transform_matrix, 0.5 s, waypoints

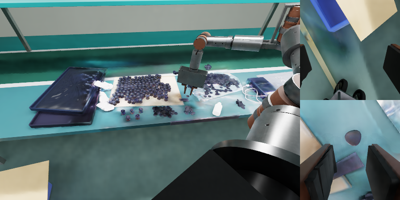R 532 -609 44, 0 0 -100, -86 -51 0, 28. L 563 459 -34, 24 2 -97, 64 -76 15, 72. Base. Head -35 43. Camera 138 -45 582, 59 -43 -68, -58 -81 0
right matrix: 0.506 -0.862 -0.003 0.532 -0.862 -0.506 0.003 -0.609 -0.004 0.001 -1.000 0.044; gripper: 0.028
left matrix: 0.731 0.639 0.239 0.563 0.655 -0.756 0.015 0.459 0.190 0.145 -0.971 -0.034; gripper: 0.072
base: 0.000 0.000 0.000
head: -0.619 0.750

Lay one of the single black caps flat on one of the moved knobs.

right matrix: 0.504 -0.864 -0.003 0.529 -0.864 -0.504 0.002 -0.611 -0.003 0.002 -1.000 0.019; gripper: 0.027
left matrix: 0.731 0.639 0.238 0.563 0.655 -0.755 0.016 0.459 0.190 0.145 -0.971 -0.035
head: -0.616 0.750
